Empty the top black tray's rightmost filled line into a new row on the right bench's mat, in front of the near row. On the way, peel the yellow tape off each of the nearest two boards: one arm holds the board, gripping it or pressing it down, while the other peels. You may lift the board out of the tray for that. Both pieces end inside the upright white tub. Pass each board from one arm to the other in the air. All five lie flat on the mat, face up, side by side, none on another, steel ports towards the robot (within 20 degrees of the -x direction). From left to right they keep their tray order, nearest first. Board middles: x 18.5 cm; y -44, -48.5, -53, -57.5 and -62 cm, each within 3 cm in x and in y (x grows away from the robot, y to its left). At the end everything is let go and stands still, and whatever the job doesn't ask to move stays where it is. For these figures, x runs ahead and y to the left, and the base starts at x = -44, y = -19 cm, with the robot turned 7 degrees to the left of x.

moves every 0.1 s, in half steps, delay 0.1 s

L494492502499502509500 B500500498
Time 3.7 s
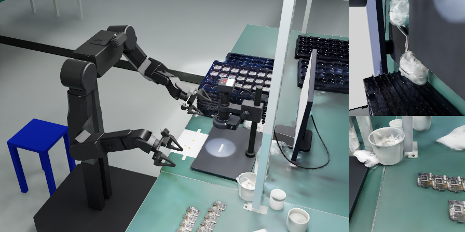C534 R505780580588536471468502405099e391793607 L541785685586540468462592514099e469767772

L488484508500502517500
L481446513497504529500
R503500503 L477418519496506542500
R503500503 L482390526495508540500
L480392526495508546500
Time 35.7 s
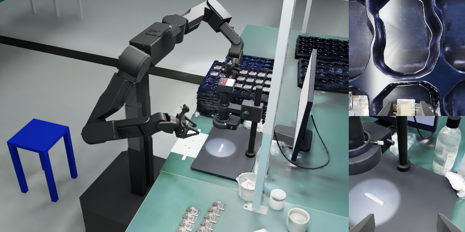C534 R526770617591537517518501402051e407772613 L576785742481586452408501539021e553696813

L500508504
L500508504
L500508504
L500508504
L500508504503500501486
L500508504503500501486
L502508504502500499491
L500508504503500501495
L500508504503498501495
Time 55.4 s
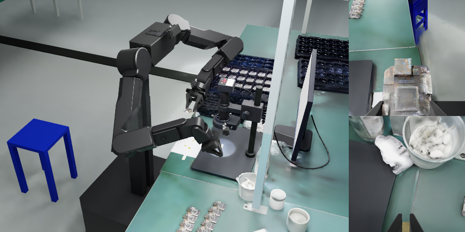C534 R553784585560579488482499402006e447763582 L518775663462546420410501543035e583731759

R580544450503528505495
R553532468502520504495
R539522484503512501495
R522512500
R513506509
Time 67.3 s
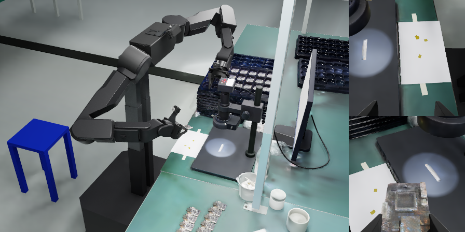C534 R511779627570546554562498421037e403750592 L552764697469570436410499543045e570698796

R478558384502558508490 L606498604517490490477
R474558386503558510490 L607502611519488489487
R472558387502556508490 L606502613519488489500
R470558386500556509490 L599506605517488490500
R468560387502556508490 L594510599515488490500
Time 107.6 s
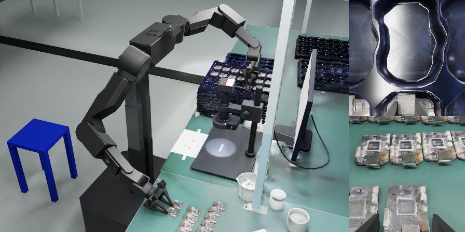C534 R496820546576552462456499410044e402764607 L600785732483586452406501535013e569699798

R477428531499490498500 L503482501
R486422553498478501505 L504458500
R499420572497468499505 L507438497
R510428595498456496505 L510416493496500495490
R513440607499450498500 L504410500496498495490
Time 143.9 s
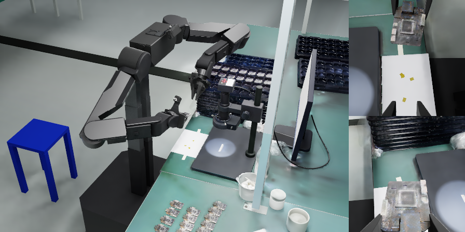C534 R510772641552543574582499443037e417740576 L524763670471574439410500543016e588710754

R463552358495546509490 L498506519e494510525
R464552355495546509490 L494504510
R460552357496546511490 L492504506
R463550354495548509490 L492504506
R461550354496548506490e455500535 L492504506
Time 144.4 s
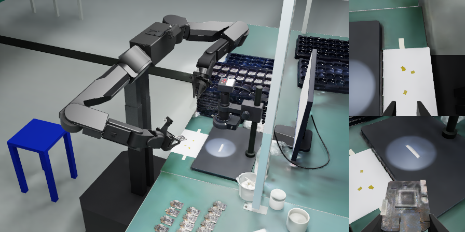C534 R502782609574546549555501417037e401723579 L525763672472574439410501543016e587709760

R462548352498548505490e460516537 L492504506
R460550353500550504490 L494504505
R458550352500550504490 L495504504
R457548354500550504490 L497502504
R455548355500550504490 L497502504
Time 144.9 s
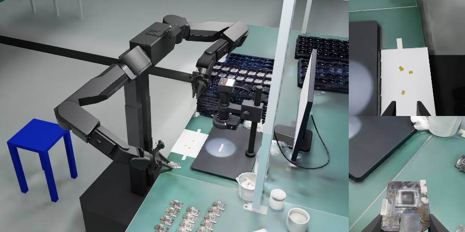C534 R495791575586549517519500402037e395725585 L525763673471574439410500544016e587710760

R457544354500548504490 L500502500e498512505
R464538351498548501490 Le498514505
R464540351496548502490e517546503
R459546355499550503490e521554503 L504500498
R461550368501546502490
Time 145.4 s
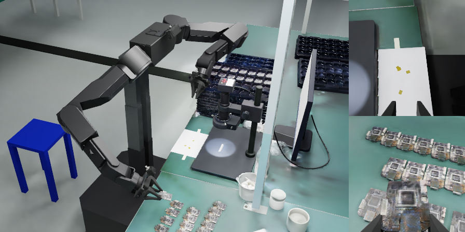C534 R486800541585550482480499402037e397731586 L524764673470574440410499544016e587711760

R464550380501538502490
R472556400501528502490
R479564419501520502490
R483568446501512502490
R486562462503508501490
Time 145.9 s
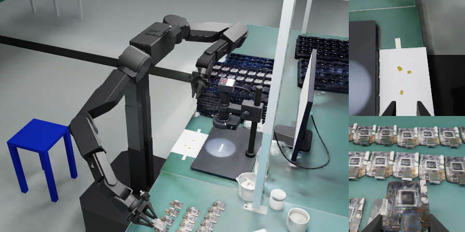C534 R481812517578550463458498409037e406741583 L524764673470574439410500544016e587711761

R487550477
R490536483
R494522492
R498516496 Le498514505
R502510499 Le498514505
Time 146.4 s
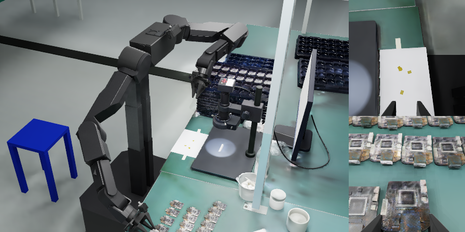C534 R479820513577552462456499410037e413746581 L524763673470574440410500544016e587712761

R504506500
R504504500
R504504500
R504504500
R504504500
hold
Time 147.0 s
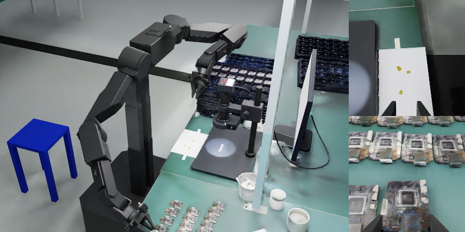C534 R479821513577551462456499410037e414746581 L524764673470574439410500544016e586713761

hold
R500502500500500500514
R500502500500500500508
R500500500500500500507
hold
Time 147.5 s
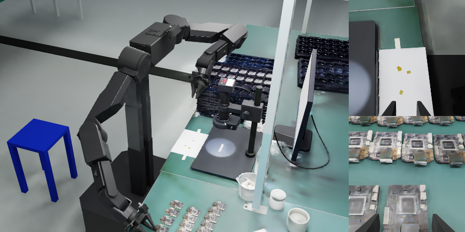C534 R479821513577551462456499410043e414747581 L524764673470574439410500544016e586713761

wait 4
R498498501
R498494501
R493482503
R490470507
R483456519
R480440523
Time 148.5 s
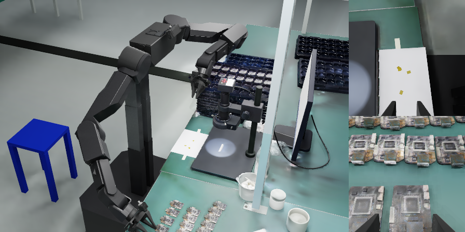C534 R478819514577551461455501411043e410745583 L524763673470574439410500544016e586713761

R486432544497494499500
R492432562497494499500
R495440587500494500507
R500442598499492498507
R509450593500492496514
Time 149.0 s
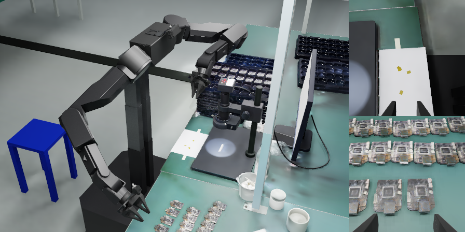C534 R472805525575552460454498411047e395734589 L524763673470574439410500544016e586713761

R505464584503496496511
R503474561503496496516
R503478543501496497511
R501488521500498500506e488502517
R500496513e493504512
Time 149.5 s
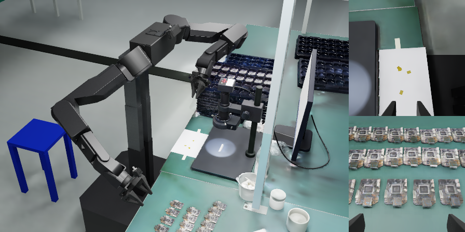C534 R473798538577551461456499410069e386731597 L524764673470574439410500544016e586713761

R499500507
R502498504
R502498504
R502498504
R502498504
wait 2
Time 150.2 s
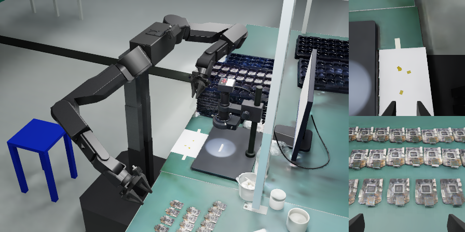C534 R473798539577551462456499410069e385731598 L524764673470574439410500544016e586713761

hold
hold
hold
hold
hold
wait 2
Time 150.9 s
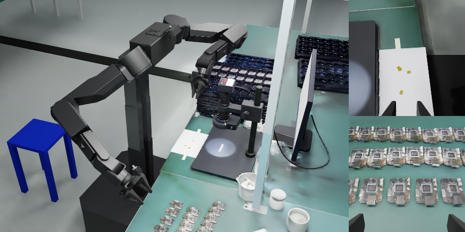C534 R473798539577551462456499410069e385731598 L524764673470574439410500544016e586713761

hold
hold
hold
hold
hold
